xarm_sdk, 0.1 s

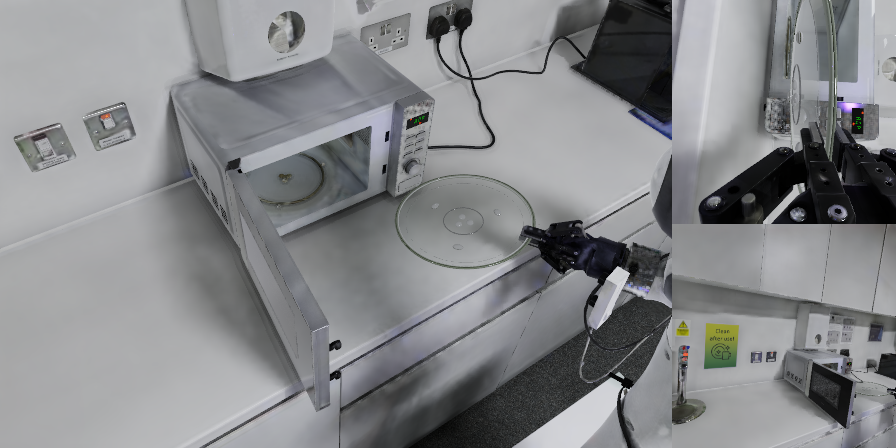R 399 -202 100, 87 48 -8, 5 7 100, 12. Camera -6 468 869, 58 -35 -73, -52 -86 0
arm.set_servo_cartesian([399.4, -201.7, 100.0, 94.5, 2.0, 119.2])
arm.set_gripper_position(112)

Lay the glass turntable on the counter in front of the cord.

arm.set_servo_cartesian([390.5, -223.8, 106.5, 92.2, 0.0, 118.2])
arm.set_gripper_position(0)
